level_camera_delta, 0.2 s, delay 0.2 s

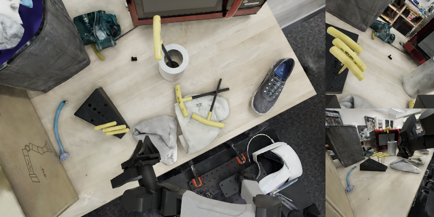R -64 779 -79, -35 34 88, 67 -56 48, 33. Camera 896, 0 100 4, 100 0 0

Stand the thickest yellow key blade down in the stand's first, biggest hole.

R579469523490482459501
